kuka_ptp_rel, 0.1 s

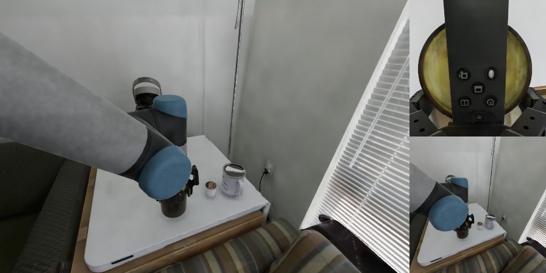R joints -198 -56 102 -135 -90 -69, 621 -65 111, -1 0 -100, 77 -64 -1, 80. Camera 337 -334 521, 76 46 -46, 54 -84 4

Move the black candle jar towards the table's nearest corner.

PTP_REL {A1 0.68, A2 -2.19, A3 3.91, A4 -1.73, A5 0.00, A6 0.69}
GRIP(40.1)
